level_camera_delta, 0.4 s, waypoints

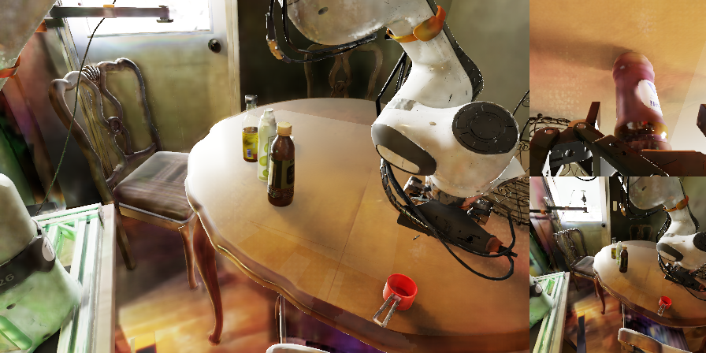R 378 414 504, 34 79 51, -82 -2 58, 88. Camera 483, 1 55 84, 100 -1 0

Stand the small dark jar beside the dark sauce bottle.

R514508504500503498447
